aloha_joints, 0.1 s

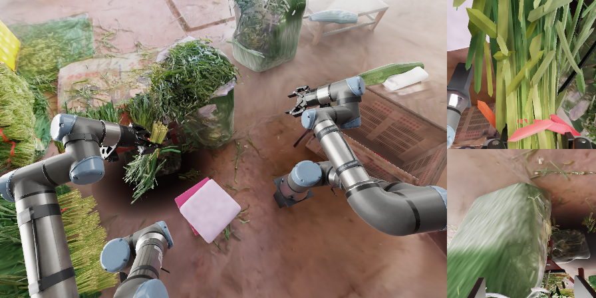R joints -105 -54 -136 -51 126 116, 324 -494 547, 53 46 -71, -78 59 -21, 88. L joints -88 -60 -110 -96 51 -100, 298 138 651, 9 -62 -78, 99 16 -1, 49. Camera -183 61 1347, 44 -19 -88, -39 -92 0
[-1.535, -1.040, -1.912, -1.673, 0.888, -1.739, 0.56, -1.831, -0.938, -2.367, -0.895, 2.195, 2.030, 1.00]

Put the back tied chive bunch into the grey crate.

[-1.818, -1.090, -2.045, -1.234, 0.764, -2.048, 0.11, -1.495, -0.858, -2.445, -0.695, 2.259, 2.307, 1.00]
